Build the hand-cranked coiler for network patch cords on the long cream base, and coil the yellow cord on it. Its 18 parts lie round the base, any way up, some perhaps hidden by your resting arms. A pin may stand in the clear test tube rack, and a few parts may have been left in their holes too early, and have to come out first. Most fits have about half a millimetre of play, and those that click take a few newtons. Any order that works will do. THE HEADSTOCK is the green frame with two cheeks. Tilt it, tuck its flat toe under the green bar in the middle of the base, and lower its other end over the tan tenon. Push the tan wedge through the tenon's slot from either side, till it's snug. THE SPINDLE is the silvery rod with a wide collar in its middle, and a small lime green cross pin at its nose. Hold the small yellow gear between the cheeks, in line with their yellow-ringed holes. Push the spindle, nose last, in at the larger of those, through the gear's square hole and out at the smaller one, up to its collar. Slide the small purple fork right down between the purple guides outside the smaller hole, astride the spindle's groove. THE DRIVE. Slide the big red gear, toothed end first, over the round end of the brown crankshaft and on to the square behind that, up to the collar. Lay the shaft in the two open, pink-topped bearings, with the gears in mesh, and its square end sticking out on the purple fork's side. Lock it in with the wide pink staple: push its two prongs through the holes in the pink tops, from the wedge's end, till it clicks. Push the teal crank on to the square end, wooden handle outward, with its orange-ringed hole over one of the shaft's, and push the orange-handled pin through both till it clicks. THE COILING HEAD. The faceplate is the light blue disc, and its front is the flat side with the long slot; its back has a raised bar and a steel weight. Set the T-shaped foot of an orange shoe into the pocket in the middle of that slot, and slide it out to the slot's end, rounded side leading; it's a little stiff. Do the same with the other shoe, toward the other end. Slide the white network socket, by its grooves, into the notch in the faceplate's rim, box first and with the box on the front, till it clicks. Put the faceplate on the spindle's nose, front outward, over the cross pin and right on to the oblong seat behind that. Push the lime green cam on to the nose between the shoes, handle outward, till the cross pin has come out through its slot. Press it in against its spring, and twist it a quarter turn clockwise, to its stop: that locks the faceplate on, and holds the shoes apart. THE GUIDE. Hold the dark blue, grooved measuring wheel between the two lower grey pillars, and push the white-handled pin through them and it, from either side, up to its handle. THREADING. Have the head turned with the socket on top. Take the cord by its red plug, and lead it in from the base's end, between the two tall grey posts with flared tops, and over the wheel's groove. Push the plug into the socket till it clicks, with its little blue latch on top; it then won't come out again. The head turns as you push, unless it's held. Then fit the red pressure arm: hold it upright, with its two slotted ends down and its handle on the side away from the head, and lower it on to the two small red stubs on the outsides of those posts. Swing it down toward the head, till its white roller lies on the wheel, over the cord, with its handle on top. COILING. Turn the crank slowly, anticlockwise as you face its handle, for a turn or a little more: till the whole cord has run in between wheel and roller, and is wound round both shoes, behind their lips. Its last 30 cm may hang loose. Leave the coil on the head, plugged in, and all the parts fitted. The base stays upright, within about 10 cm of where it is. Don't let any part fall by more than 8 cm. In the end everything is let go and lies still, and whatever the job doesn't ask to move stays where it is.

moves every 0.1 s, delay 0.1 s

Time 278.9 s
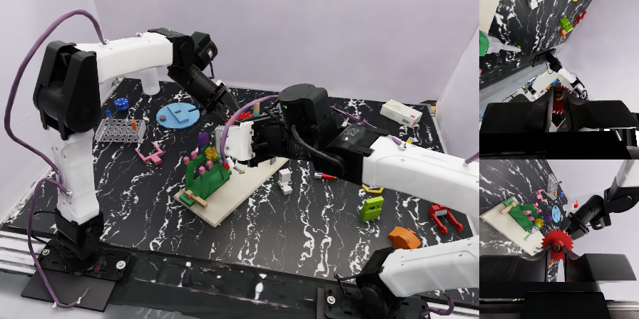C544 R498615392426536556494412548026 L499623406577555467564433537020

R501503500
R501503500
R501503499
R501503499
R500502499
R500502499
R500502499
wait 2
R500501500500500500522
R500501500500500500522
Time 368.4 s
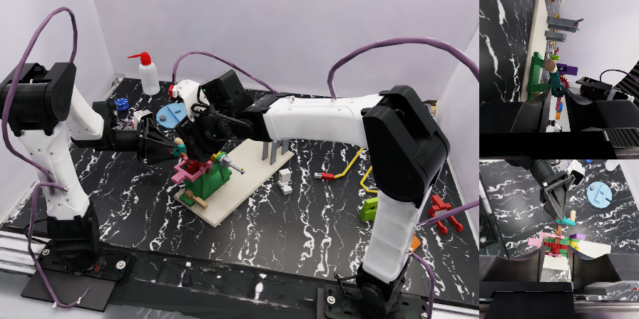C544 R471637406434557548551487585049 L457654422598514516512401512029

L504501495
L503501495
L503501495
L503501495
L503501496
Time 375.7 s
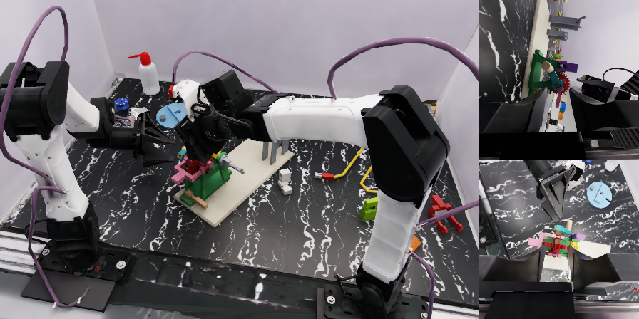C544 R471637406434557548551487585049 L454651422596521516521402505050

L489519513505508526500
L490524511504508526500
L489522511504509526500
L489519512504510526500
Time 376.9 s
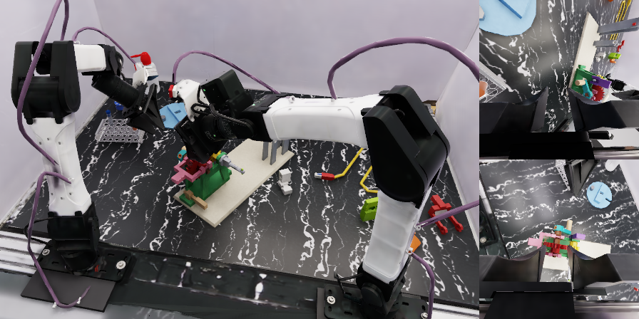C544 R471637406434557548551487585049 L440656447567573514572441465044

L478501498499516525500
L477500497499517525500
L476501498499517525500
L476501498499517526500
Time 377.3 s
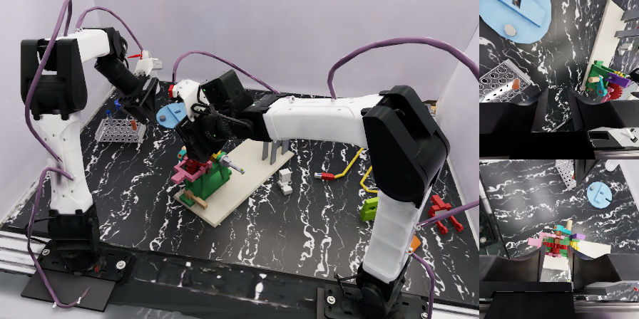C544 R471637406434557548551487585049 L433653454549586513578464449044

L476502499499517526500
L476503501499517526500
L476505503499517526500
L476507503499516525500
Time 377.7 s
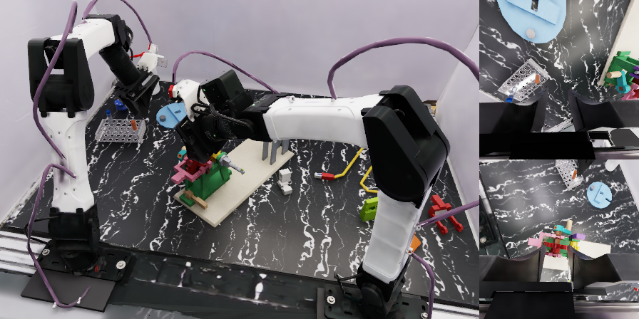C544 R471637406434557548551487585049 L426652459530594513575485436044

L482507498497512520500
L484509497496511517500
L487509497496510515500
L488510497496509514500
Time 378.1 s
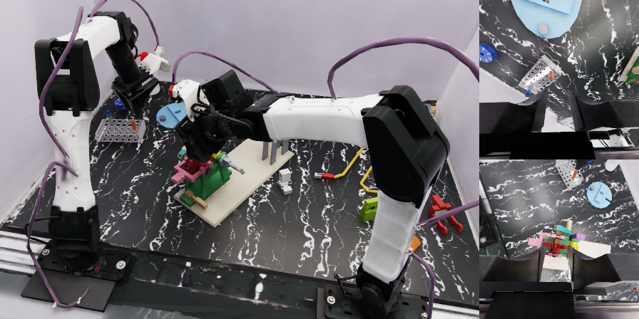C544 R471637406434557548551487585049 L422652462517598513570497429044

L491509496496508513500
L494507495496507511500
L496507497496507510500
L497508498496507509500
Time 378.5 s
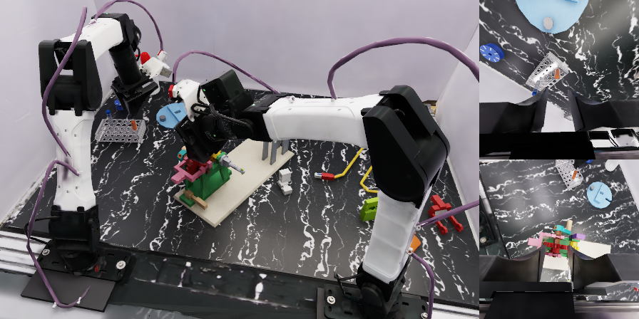C544 R471637406434557548551487585049 L419654463509599512565504424044

L498510499496507509500
L498510497495506508500
L500507495496505507500
L501505494496503505500
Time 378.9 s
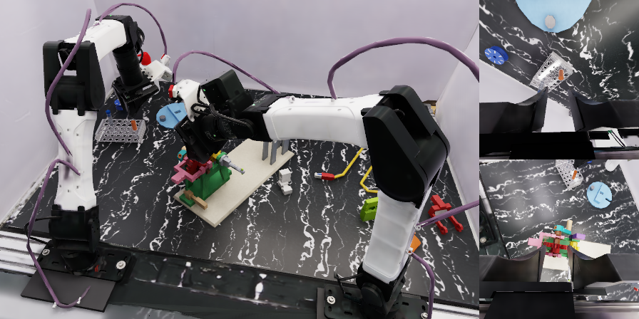C544 R471637406434557548551487585049 L417656465504599512560507420044

L501503493496502504500
L502503493496501503500
L502503493496501503500
L502503493496501502500
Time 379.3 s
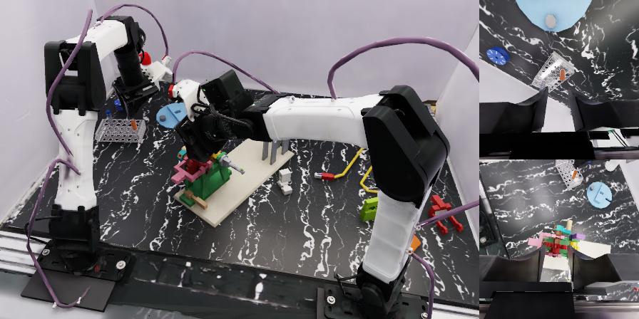C544 R471637406434557548551487585049 L417656465502599512559508420044

L501503493497500502500
L500502495
L499501497
L500501497
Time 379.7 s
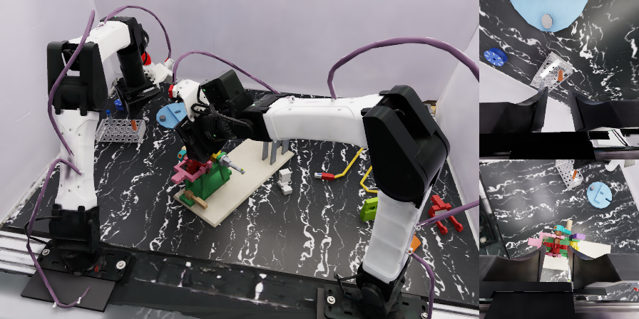C544 R471637406434557548551487585049 L418656465501599510558508419044

L500501498
L500501498
L500501498
hold
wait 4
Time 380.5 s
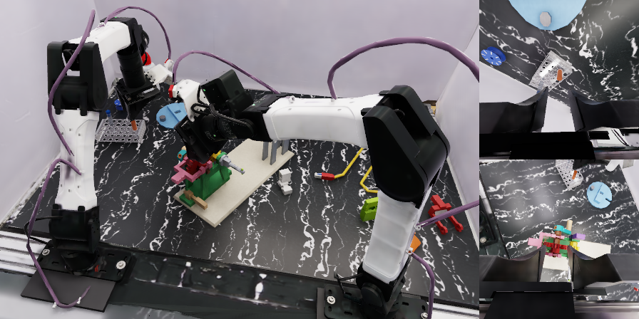C544 R471637406434557548551487585049 L418657464500600509558507419044

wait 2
L500498501
L499502499498501502500
L497505498496501504500
L498509499495501505500
L499513501494501506500
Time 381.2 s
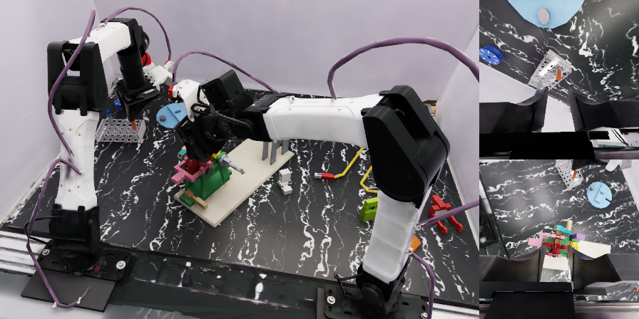C544 R471637406434557548551487585049 L417658463498600506558506419044

L500517503494501505500
L501516504495501503500
L500514503496500502500
L499510503497500501500
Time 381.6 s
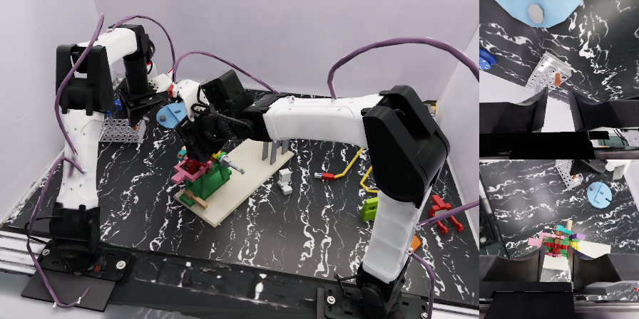C544 R471637406434557548551487585049 L417663463495600501557504418044

L499509504
L499509504498500501500
L498509504498500501500
L498510504498500501500
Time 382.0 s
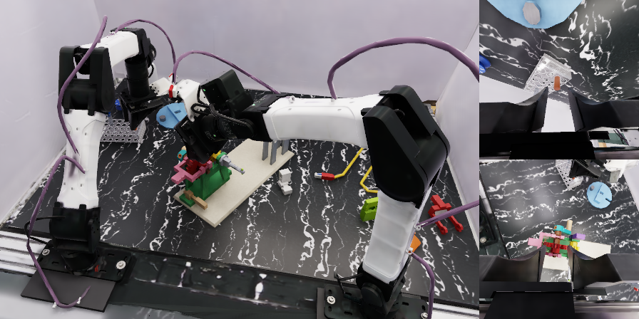C544 R471637406434557548551487585049 L417666462494600498557502418044

L498507504
L498503504
L499501504
L499501504
